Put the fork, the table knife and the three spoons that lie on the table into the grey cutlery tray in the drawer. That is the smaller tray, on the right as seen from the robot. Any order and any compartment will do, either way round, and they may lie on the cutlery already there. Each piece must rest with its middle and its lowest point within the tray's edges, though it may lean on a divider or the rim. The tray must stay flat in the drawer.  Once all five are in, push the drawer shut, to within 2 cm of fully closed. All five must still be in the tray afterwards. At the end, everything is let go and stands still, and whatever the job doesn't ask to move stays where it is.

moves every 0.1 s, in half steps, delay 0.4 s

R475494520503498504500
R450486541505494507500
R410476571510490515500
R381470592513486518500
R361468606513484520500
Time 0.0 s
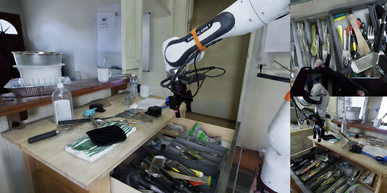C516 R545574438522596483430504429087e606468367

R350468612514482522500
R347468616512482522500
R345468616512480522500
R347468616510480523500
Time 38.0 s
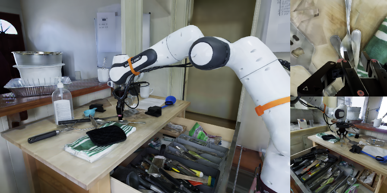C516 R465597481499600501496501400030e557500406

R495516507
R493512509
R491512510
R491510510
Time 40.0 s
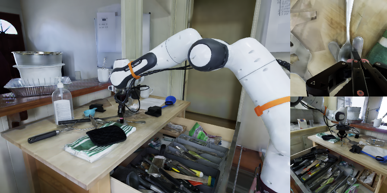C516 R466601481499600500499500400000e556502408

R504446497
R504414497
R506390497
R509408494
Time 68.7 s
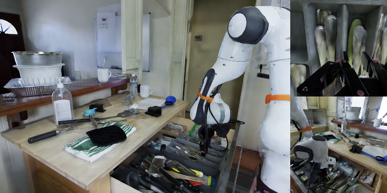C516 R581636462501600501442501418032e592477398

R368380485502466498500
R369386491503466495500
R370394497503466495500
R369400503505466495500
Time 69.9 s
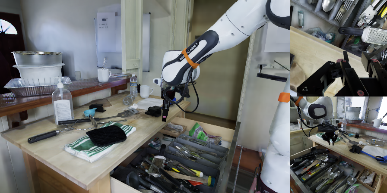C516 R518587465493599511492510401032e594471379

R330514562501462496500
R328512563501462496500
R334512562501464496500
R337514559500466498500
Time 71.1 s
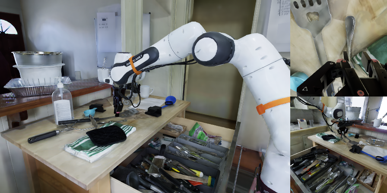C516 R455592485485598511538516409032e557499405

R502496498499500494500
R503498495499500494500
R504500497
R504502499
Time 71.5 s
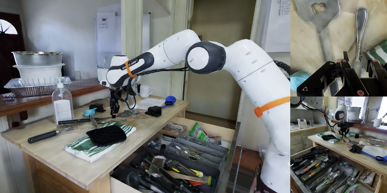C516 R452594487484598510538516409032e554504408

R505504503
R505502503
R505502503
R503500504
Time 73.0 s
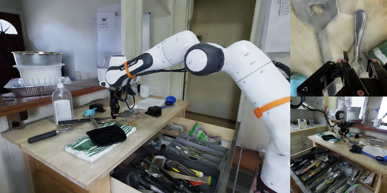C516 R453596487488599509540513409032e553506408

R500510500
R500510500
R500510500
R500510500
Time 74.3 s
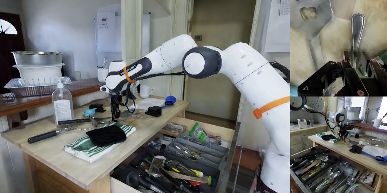C516 R454602486491599508540511409024e552508409

R502500500500500500492
R502500500500500500492
hold
hold
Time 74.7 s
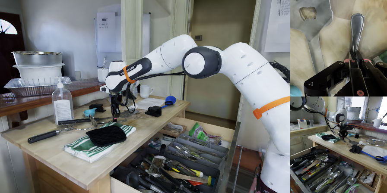C516 R454603486491599508540511409007e552508408

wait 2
R502492500
R502486500
R502464500
R502444498
R502410498
R502378498
R505390495
R507416493
R507448493
R507470493
R507476493
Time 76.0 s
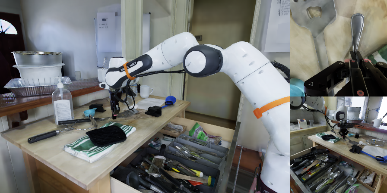C516 R454594487490599509540512409007e553506408

R505474493
R503474495
R501476496
R502484498
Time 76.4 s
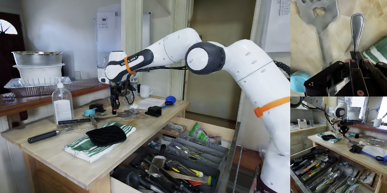C516 R454590486491599509540512409007e554504407

R500494498
hold
R500506498
R500506498
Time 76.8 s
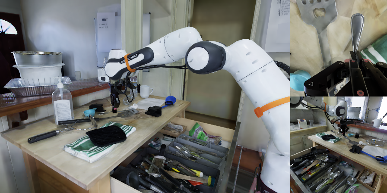C516 R455587486491599508540511409007e554504407

R500506498
R500506500
R500506500
R500504500
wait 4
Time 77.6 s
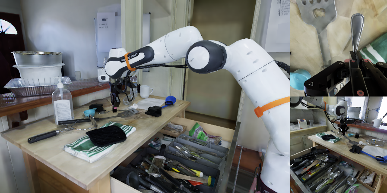C516 R455587486491599508540510409007e554503407

R525500494500508502493
R554498485500518502493
R602494469500532502493
R644486452500542502493
R681480440502550500493
R701476431502554500493
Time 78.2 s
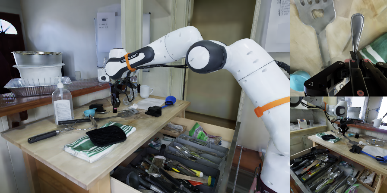C516 R456588485492599507538510408007e555502406

R713478429502554500493
R716480430502554502493
R715484437503552504493
R712486445503550504493
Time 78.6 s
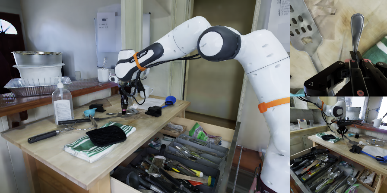C516 R471588482493599509519510402007e564491401

R708486456505546503493
R703486465505546503493
R700488469505544505493
R696492472505544505493
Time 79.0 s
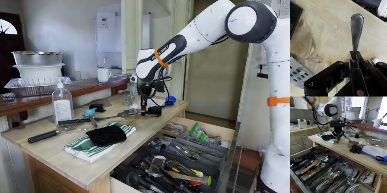C516 R500587475497600510492509401007e580477390

R690506473505542505493
R684518474505542505493
R668550475505540505493
R654576477505536505493
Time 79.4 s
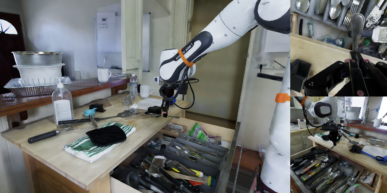C516 R530587472501599510469510406007e596470380

R616614481505526505493
R585642486505520503493
R550660494502512502493
R527672502502506500493
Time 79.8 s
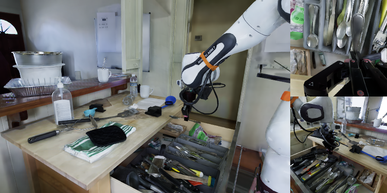C516 R558592469503599510449510414007e606468373

R514664512
R509652519
R506622523
R502596526
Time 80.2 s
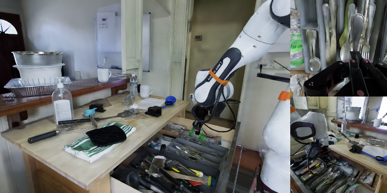C516 R571612464502599511441510420007e604470378

R501562530
R501538532
R503518532504498501521
R503506530504498501521
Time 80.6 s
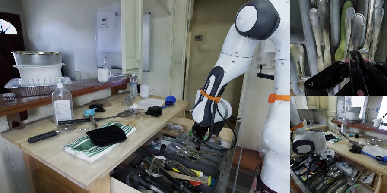C516 R572633462502599510440510421007e592475395

R502500526504498501520
R502500524502498502511
R502500522
R504500522
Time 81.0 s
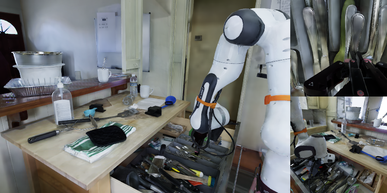C516 R572639463503599510440510421012e588479402

R503500520
R502502512
R499504506
hold
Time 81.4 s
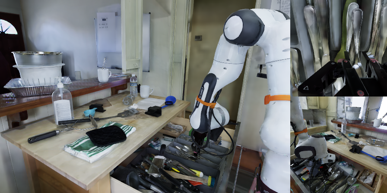C516 R572639464502599511440510421028e588480402

hold
hold
hold
hold
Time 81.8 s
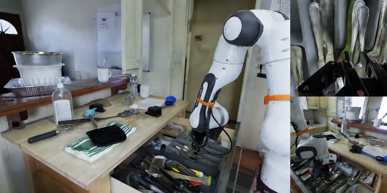C516 R572639466502599512440510420028e588480403

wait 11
R504470497
R505442495
R511394492
R515352481
R533326468496498501500
R551314455495500505500
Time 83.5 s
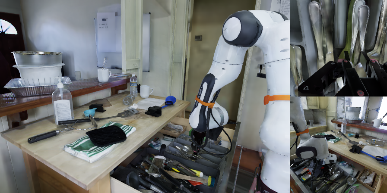C516 R572638467501599512440511421028e589479400

R594340440490498512500
R627372433486496516500
R656422428483490521500
R669458428482488525500
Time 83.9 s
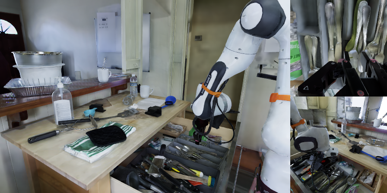C516 R575621469502599512441511420028e598473388

R669482430480486528500
R664494435478486528500
R661502441478486528505
R660508450478486526505e536508512
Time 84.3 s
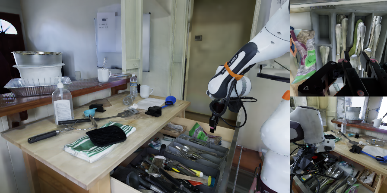C516 R594603463495600507441503419028e617469367

R636550466481488521500e503500579
R614594475482490515500
R565622489485492507500
R549614500487492492500
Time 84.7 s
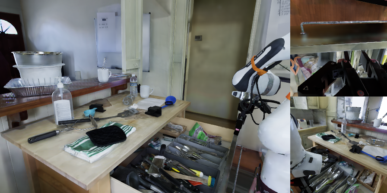C516 R623603453480598496448485416033e626471361

R545622513488490478500
R545596513490490473500
R540602508490490475500
R535608504491492481500
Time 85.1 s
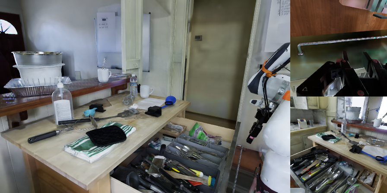C516 R631613449463593493452475416033e625471371

R529596505494494489500
R527584506495496493500
R525554506497496492500
R520530511497498494500
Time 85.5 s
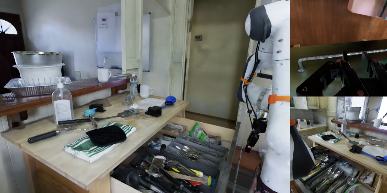C516 R632627450469595491452476416033e604475396

R516512512
R510504513
R510502511
R508502509
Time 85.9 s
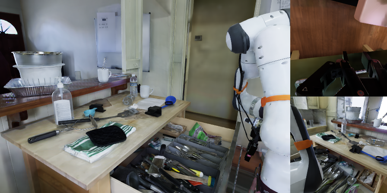C516 R633638449472595488453475416033e597482410

R507502507
R505502503
hold
hold
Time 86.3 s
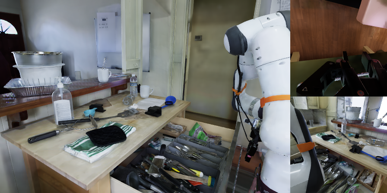C516 R634639450473595487453475415033e596484412

hold
hold
hold
hold
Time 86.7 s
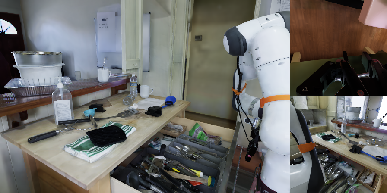C516 R635639451473596487453476415033e596484412

R487500508
R476500514
R463500522
R456498525
R443498534500502502500
R431498540503502504500
R409496551503504508500
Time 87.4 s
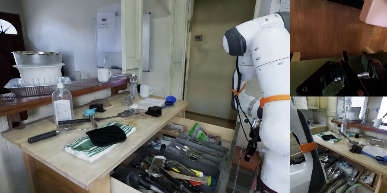C516 R634639452473596487453476415033e595484413

R383496568506502509500
R363494581506502511500
R348492590506502513500
R343492592506502513500
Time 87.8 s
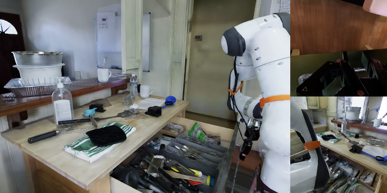C516 R628640456472595488454476414033e593485413

R343492592506502513500
R348492590506502513500
R354492585506502513500
R359492582504502513500
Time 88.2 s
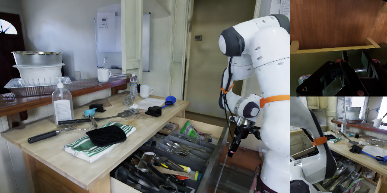C516 R615640464468594491455477414033e591486413

R363492579504502513500
R363492579505502515500e474522514
R361492579505502515500e474524516
R361492579505502515500
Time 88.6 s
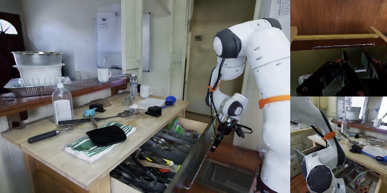C516 R595641476463593495456478413033e586488414

R361492579505502515500
R369492576502502514500
R374492571502502514500
R385492565502502512500
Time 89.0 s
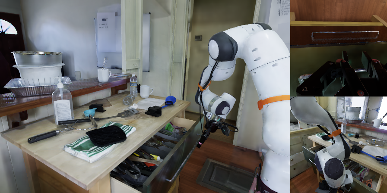C516 R578641487458591499458479412033e582491416

R396492557500502510500
R409492551499502506500
R418492544
R429492538
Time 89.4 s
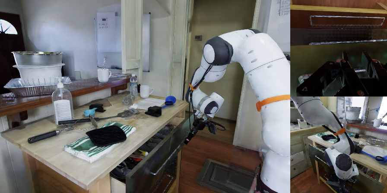C516 R562641497453588502459480411033e578495419

R438492532
R446492527
R449492524
R460492519
